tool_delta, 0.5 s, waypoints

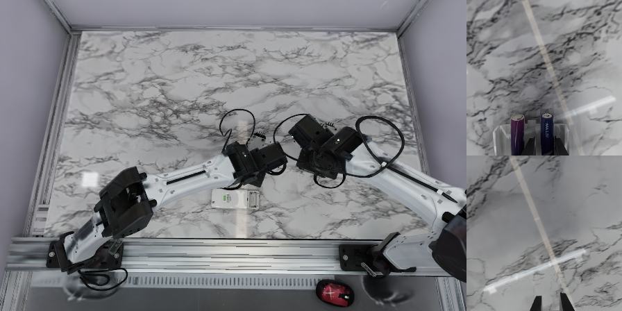R 221 789 223, 8 98 18, 93 -1 -36, 15. L 42 848 223, 9 96 25, 93 1 -36, 14. Camera 863, 0 95 30, 100 0 0

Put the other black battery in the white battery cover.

R500500500500500500501 L502501497499500501499
